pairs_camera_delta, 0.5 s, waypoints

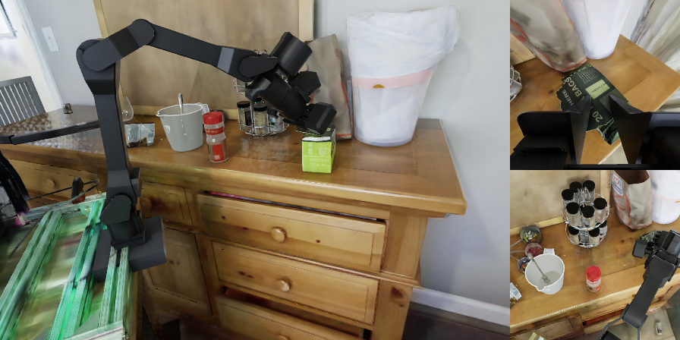R 145 -104 712, 67 38 64, 54 35 -77, 28. Camera 347, -9 -89 -46

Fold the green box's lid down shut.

position x=-24 y=-41 z=-28 rotation rx=+0.2 ry=-0.4 rz=+0.6 grip=+1
